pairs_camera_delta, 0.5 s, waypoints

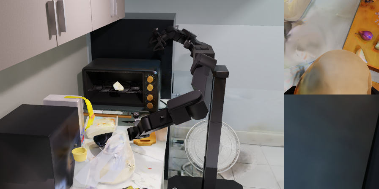R 76 -357 2076, -77 56 30, -23 -68 70, 99. L -38 222 1572, -28 29 92, 93 -15 33, 64. Camera 839, 0 -94 -34

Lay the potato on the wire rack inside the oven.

L: position x=-16 y=-168 z=+120 rotation rx=+13.4 ry=+6.5 rz=+7.1 grip=-40
